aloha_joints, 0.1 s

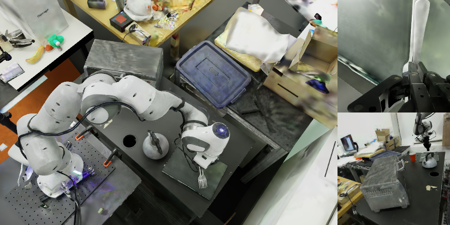R joints -18 45 -35 -97 22 129 74, 412 -497 80, -16 -1 -99, 69 -71 -11, 8. Camera 58 -586 1299, 35 29 -89, 64 -77 0
[-0.309, 0.790, -0.617, -1.696, 0.386, 2.248, 1.290, 0.09]

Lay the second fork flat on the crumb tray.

[-0.364, 0.923, -0.585, -1.571, 0.415, 2.278, 1.307, 0.00]
